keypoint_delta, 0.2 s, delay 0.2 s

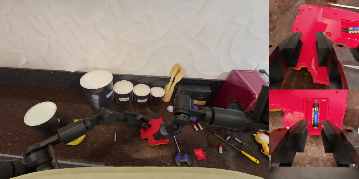R 150 718 355, -5 96 28, 99 1 15, 22. L 85 732 459, 72 65 24, 32 0 -95, 22. Base. Camera 779, 0 68 73, 100 0 0

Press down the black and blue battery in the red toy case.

R500500499505500500496500499 L501501498496503504499503496 B500500500
